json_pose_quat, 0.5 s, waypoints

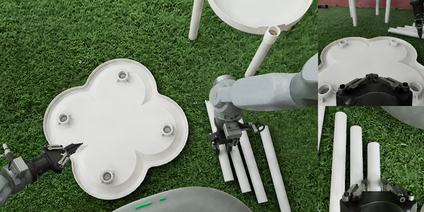R 297 -256 15, -34 2 -94, 7 100 -1, 28. L 429 174 88, 34 -78 -53, -92 -40 -1, 0. Camera 119 8 1248, 30 -8 -95, -26 -96 0
{"right": {"position": [0.297, -0.256, 0.015], "rotation": [0.170, -0.034, -0.985, -0.002], "gripper": 0.028}, "left": {"position": [0.429, 0.174, 0.088], "rotation": [0.263, 0.731, -0.479, 0.407], "gripper": 0.000}}

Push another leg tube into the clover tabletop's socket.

{"right": {"position": [0.304, -0.250, 0.070], "rotation": [0.158, -0.031, -0.987, -0.009], "gripper": 0.000}}
